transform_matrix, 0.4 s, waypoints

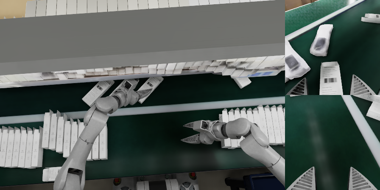R 314 -151 92, 16 55 -82, 96 -28 0, 60. L 576 32 108, 54 -55 -63, -72 -70 0, 80. Camera 77 57 1313, 35 -1 -94, -7 -100 -2
right matrix: 0.232 0.959 0.161 0.314 0.788 -0.283 0.546 -0.151 0.570 0.000 -0.822 0.092; gripper: 0.060
left matrix: 0.443 -0.716 0.540 0.576 -0.455 -0.698 -0.553 0.032 0.773 -0.001 -0.635 0.108; gripper: 0.080

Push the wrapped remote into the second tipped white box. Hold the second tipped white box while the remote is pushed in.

done
